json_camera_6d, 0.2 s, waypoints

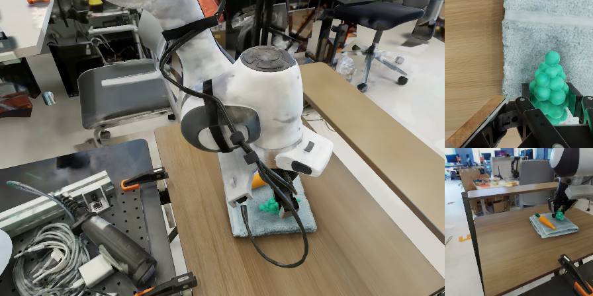R 125 120 610, 19 69 70, -18 -68 72, 42. Camera 531, 0 -73 -69
{"arm": {"position": [0.125, 0.120, 0.610], "rotation": [-0.965, 0.261, 0.010, -0.175, -0.677, 0.715], "gripper": 0.042}}

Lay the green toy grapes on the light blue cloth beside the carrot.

{"arm": {"position": [0.121, 0.122, 0.608], "rotation": [-0.965, 0.261, 0.020, -0.167, -0.675, 0.718], "gripper": 0.002}}
